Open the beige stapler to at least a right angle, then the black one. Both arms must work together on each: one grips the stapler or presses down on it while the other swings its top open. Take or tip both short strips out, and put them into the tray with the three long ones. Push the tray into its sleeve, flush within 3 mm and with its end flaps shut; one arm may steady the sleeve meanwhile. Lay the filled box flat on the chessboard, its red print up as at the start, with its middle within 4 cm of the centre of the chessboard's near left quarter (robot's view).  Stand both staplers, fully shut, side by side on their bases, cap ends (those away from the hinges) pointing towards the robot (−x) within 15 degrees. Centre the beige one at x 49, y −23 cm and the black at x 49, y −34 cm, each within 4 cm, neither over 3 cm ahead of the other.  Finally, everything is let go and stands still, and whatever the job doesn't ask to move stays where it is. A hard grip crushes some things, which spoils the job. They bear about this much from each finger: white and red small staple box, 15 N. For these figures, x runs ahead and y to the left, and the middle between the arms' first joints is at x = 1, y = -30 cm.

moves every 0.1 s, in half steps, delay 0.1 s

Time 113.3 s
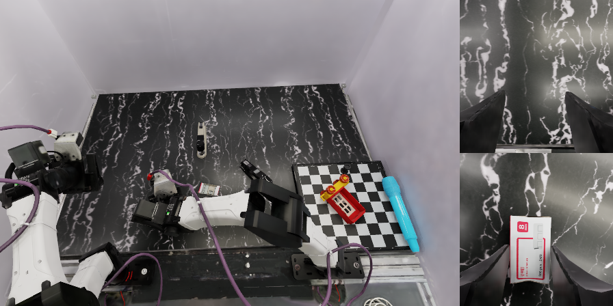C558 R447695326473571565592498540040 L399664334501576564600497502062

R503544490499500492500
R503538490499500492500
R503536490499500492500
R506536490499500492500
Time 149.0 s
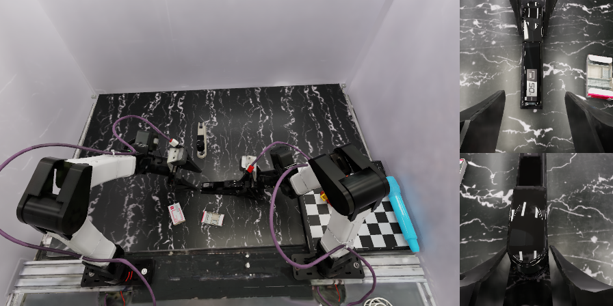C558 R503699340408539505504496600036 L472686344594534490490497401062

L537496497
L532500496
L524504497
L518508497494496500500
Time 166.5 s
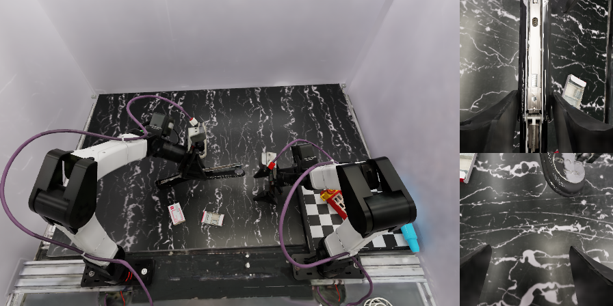C558 R517693339408539505503496600078 L479681347586549488521443420034

L508482515358422502490
L510478516357420501490
L510476519357420501490
R501504498 L511474520355420499490
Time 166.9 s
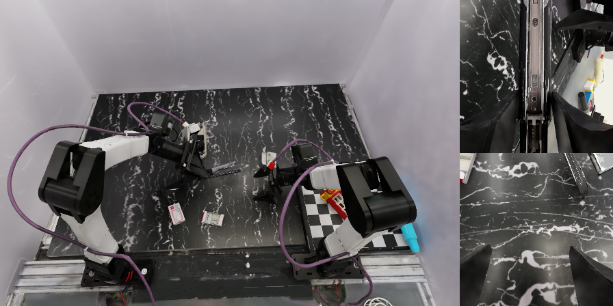C558 R517693339408538505503495600078 L479681347587548490547412488034

R503504497 L511478518361422499490
R503504497 L510482513365426497490
R503504497 L506486511380434495490
R501504496 L505486512395442494490
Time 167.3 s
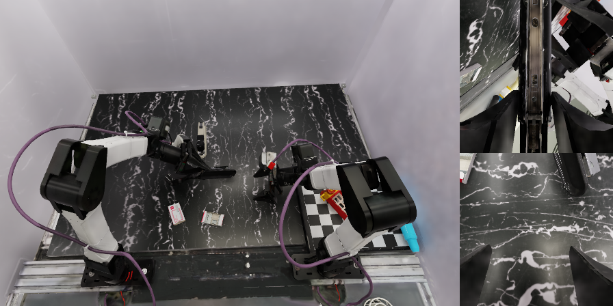C558 R517693339408538505503495600078 L479680349588548493542432561034

R500504497 L507482517414450492490
R500502497 L507480517428458491490
L504484511440464493490
L500488506449470495490
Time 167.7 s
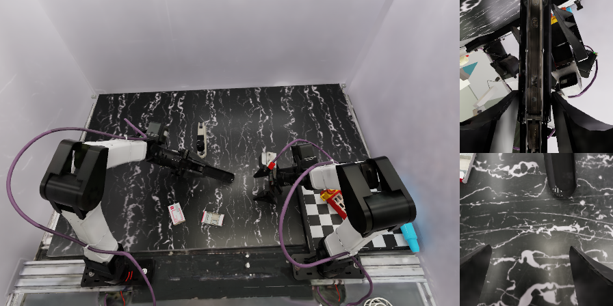C558 R517693339408538505503495600078 L480679351589545495524463590034

L497492503466478497490
L497494503481486497490
L497496503493494496490
L497496503
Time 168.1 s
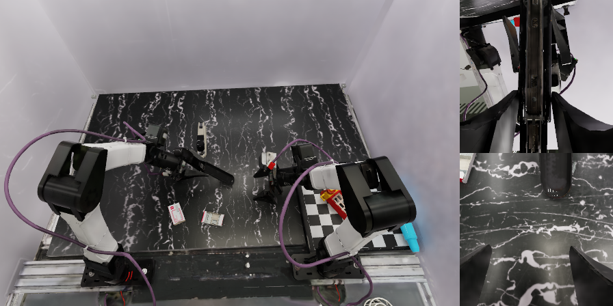C558 R517693339408538505503495600078 L480679351589545496516478596034

L497496503545520494490
L497496503589542489490
L497496503627562488490
L499494510651574485490
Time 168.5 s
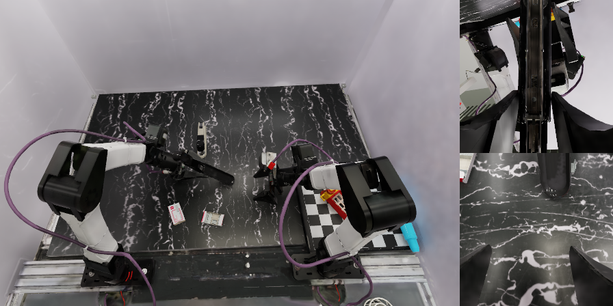C558 R517693339408539505503496600078 L480679349590544494526458587034

L500496516662580484490
L501502511666584485490
L501506508666586488490
L502508507666586488490
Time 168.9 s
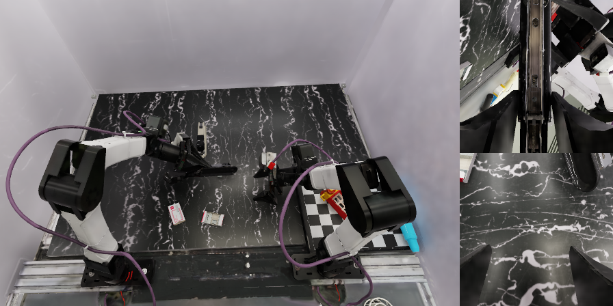C558 R517693339408539505503496600078 L480677349590543492543414528034

L502504510668586486490
L503498515672586484490
L504486520676586483490
L506478524677586481490
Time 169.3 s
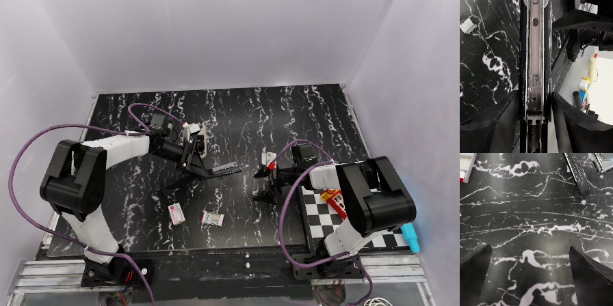C558 R517693339408539505503496600078 L479681347588546487535420452034

L505480522677586481490
L504490520673586483490
L503494521632564487490
L508492525594544489490
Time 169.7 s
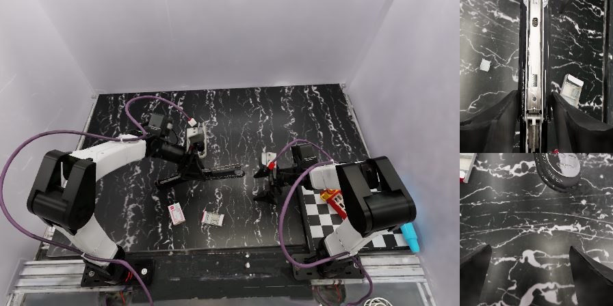C558 R517693339408539505503496600078 L478681346586548487502470405034

L509502521560526491490
L508514509541514493490
L507522501532510493490
L509510505526508494490
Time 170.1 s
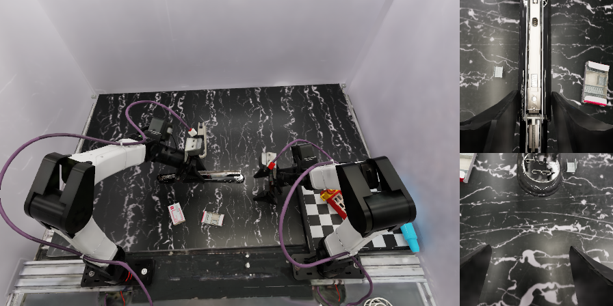C558 R517693339408539505503496600078 L477686345586550486493484402034

L512498513528506492490
L514492520529506491490
L513498516526504491490
L511500512525504492490
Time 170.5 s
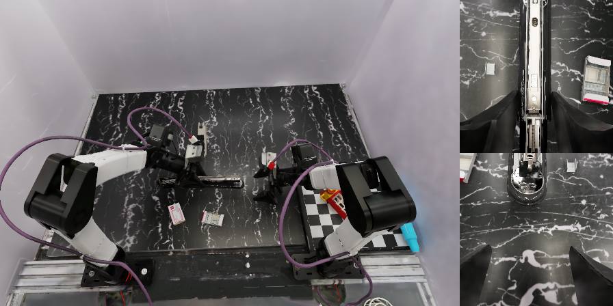C558 R517693339408539505503496600078 L477688343586550486492486401034

L511498512522504493490
L511498515522504493490
L513494516522504493490
L513492516522504493490
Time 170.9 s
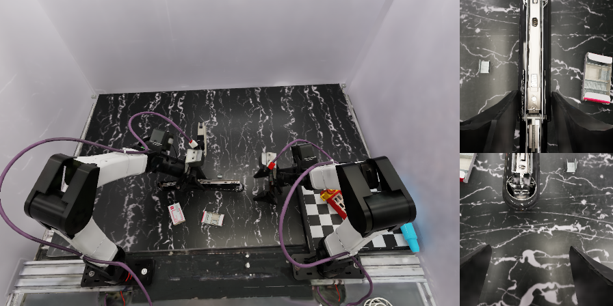C558 R517693339408539505503496600078 L477691342586550487492488401034

L511488518521504494490
L511486518519504493490
L510484519519504493490
L510484519519504493490
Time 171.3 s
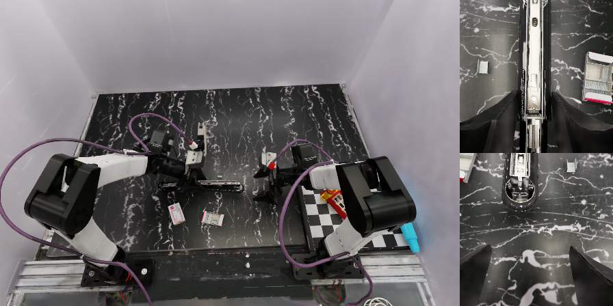C558 R517693339408539505503496600078 L477691342586550487492489401034

L510486516518502494490
L508488512515502495490
L506490508511502496490
L503496505
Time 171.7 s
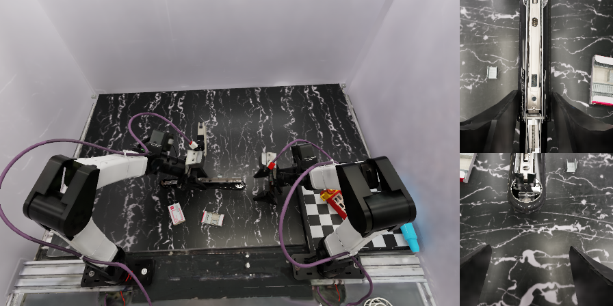C558 R517693339408539505503496600078 L479689344587548490491496401034

hold
hold
hold
hold
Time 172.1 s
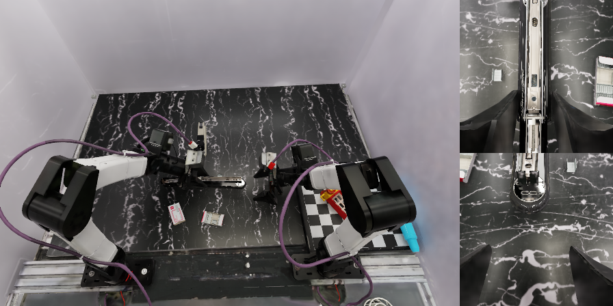C558 R517693339408539505503496600078 L479689344587548490490498401034

L498524499
L498546499
L498564499
L498580499
L500568500
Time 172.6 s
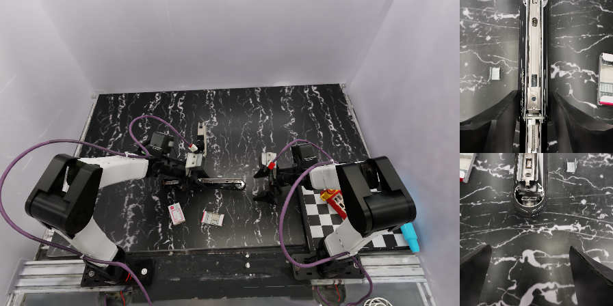C558 R517693339408539505503496600078 L479695344587548490490497401034

L500550503
R477506502 L502536504
R453510502 L500534503
R434514504 L498534499
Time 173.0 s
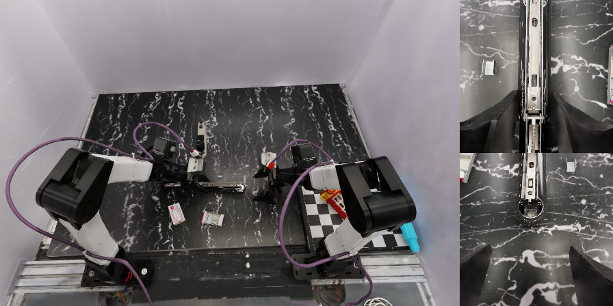C558 R515694338408539504503496600078 L479699345588548491490499400034

R423516510 L498530496495500503490
R437516517 L497524495493500502490
R452514522503508503500 L497520495493500502490
R469514524503508503500 L497520495493500502490
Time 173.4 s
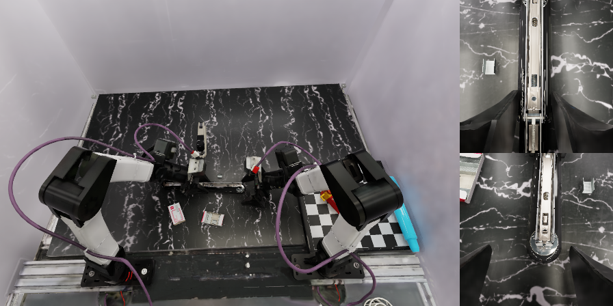C558 R505697337408540501501498600078 L479701345588547491490499400034

R480514520503506503500 L497520495493500502490
R487512515 L497518495495500503540
R491506513 L498510496496500502540
R492500509 L498504499497500500538
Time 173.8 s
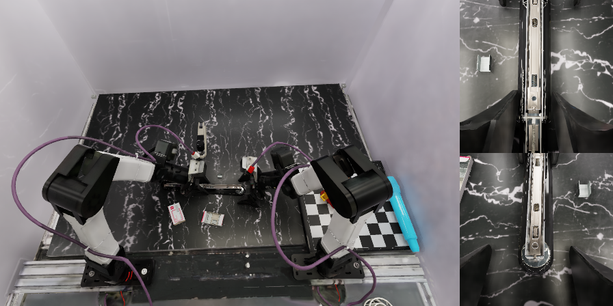C558 R503699339408540504503498600078 L479703345587548490490498401069

R493500508 L500504497497500500505
R495500506 L498504496
R495502506 L498502496
R495502506
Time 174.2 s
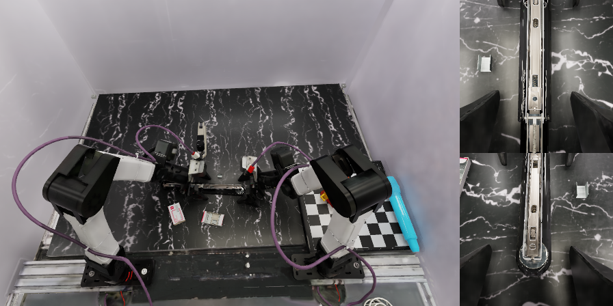C558 R503699339408539504503497600078 L479703345587548490490498401073

R495502503
R497500503
L489488498
L477472499
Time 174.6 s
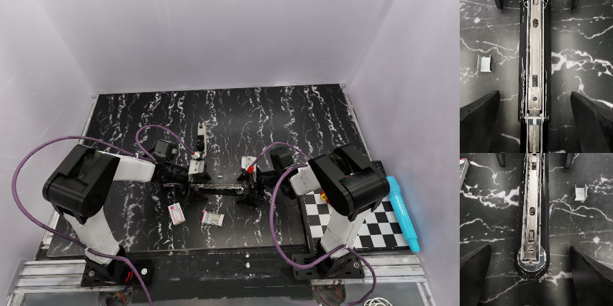C558 R503699339408539504503496600078 L479703344587548490490497401073

R499500502500500500460 L452468501499500502500
R499500502500500500460 L434464506502498504500
R500500500500500500460 L417468510503500505500
R500498500500500500460 L411476508506502505500
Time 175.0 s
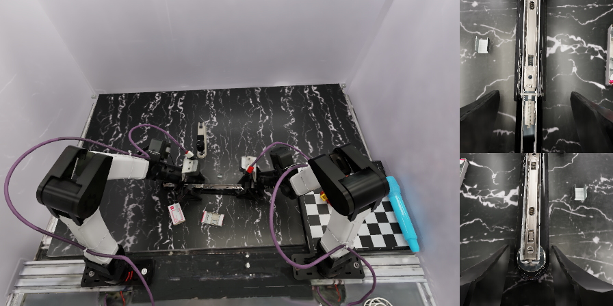C558 R503699340408539505503496600037 L470701345586549490492495400073

R500498500500500500464 L436482501505504504500
R500498500500500500465 L433486492503506505500
R500498500500500500465 L430488492503508505500
R500498500500500500465 L442486497505506504500
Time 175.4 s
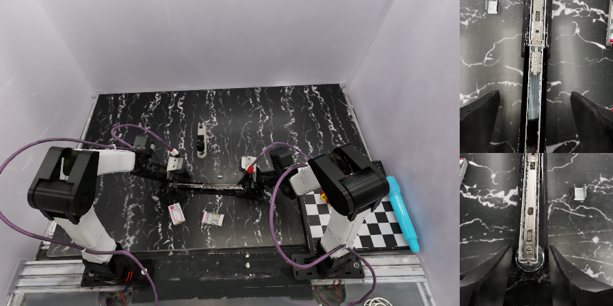C558 R503699340408539505503496600036 L460700345585552491492496400073

L435490499502504504500
L444500489498506506500
L445502487496506507500
L453500491498506506500
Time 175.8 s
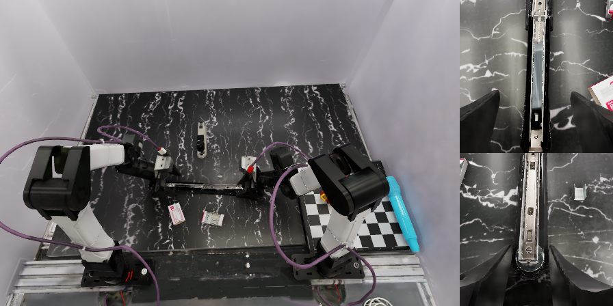C558 R503699340408539505503496600036 L451699347585552492492498400073

L458502490498504506500
L462506491498504509500
L467508490497504510500
L468508491497504510500
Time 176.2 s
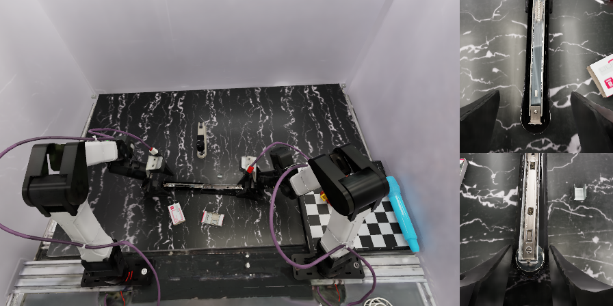C558 R503699340408539505503496600036 L446700347585552492492499400073

L471508494497504510500
L477512493496504507500
L482516493496502507500
L487518494496502507500
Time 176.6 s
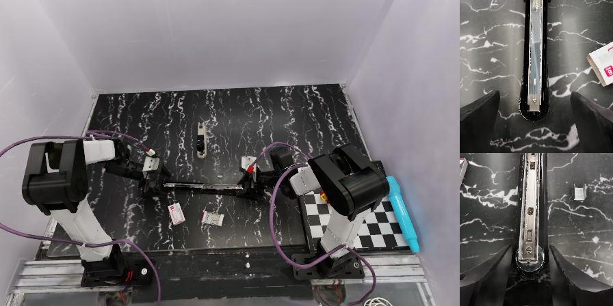C558 R503699340408539505503496600036 L443701347585553492491499400073

L488514495496502507500
L488512495496502507500
L488510495496502507500
L488506495498502509500
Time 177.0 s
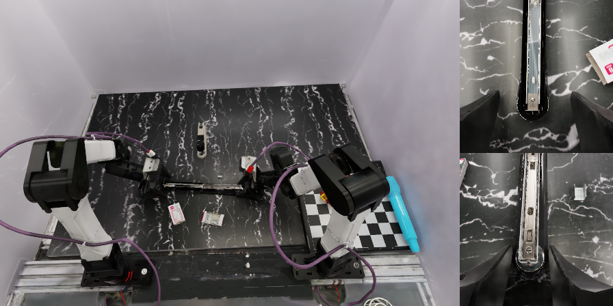C558 R503699339408539505503496600036 L443702347585552491491498400073

L487504497498500509500
L487504497498500509500
L490504497498500506500
L493500496
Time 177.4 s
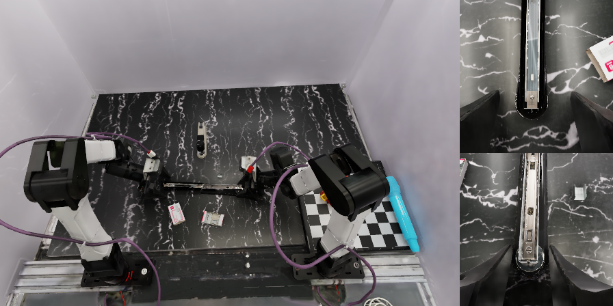C558 R503699339408539505503496600036 L443703347583554491490498401073

L497498497
hold
hold
hold
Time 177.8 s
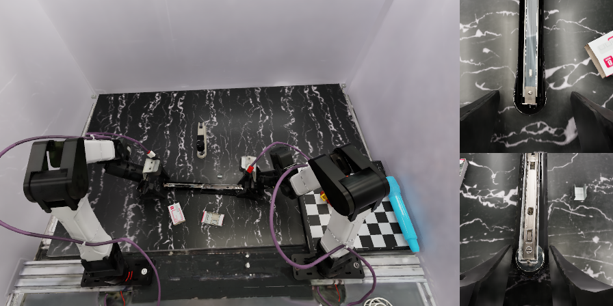C558 R503699339408539505503496600036 L442703346583555490490497401073

hold
hold
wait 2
L502498501500500500495
L502498501500500500495
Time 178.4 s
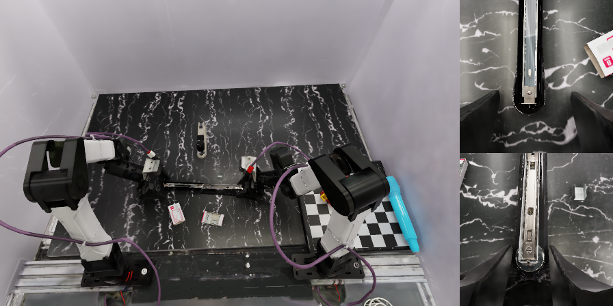C558 R503699339408539505503496600036 L442703346583555490490497401073

L502498501500500500492
L500498500500500500492
L500498500500500500492
L500498500500500500492
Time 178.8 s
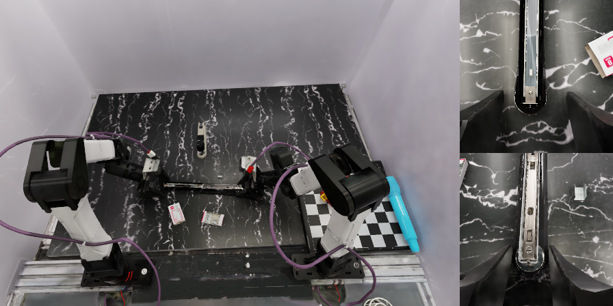C558 R503699339408539505503496600036 L442703346583555490490497401062

L500498500500500500492
L500500500500500500492
L500500500500500500492
L500500500500500500492
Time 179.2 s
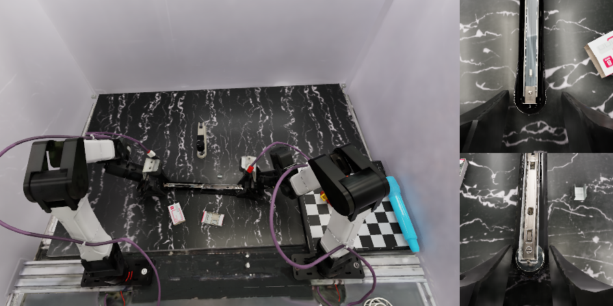C558 R503699339408539505503496600036 L442703346583555490490497401052

L500500500500500500492
L500500500500500500492
L500500500500500500492
L500500500500500500492
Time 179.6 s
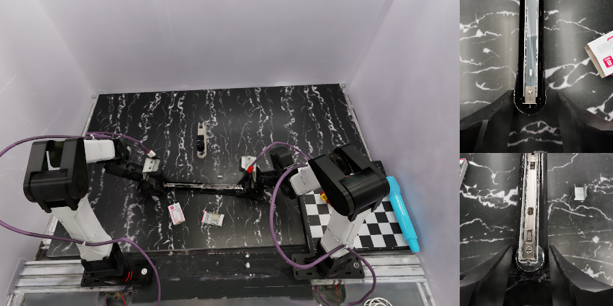C558 R503699339408539505503496600036 L442703346583555490490497401041

L500500500500500500492
L500500500500500500492
L500500500500500500492
L501500498500500500492
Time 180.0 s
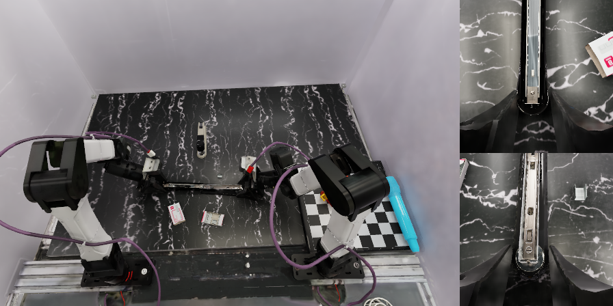C558 R503699339408539504503497600036 L442702347583555490490497401030

L500500497500500500492
L500502497500500500492
L500502497500500500495
L500502497500500500506
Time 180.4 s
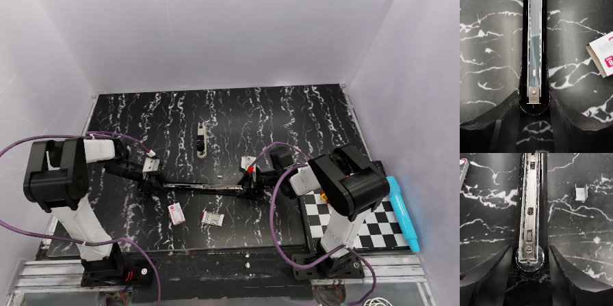C558 R503699339408539504503497600036 L442702347583555490490497401030

L501502496
L500502497
L500502497
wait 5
L500488497
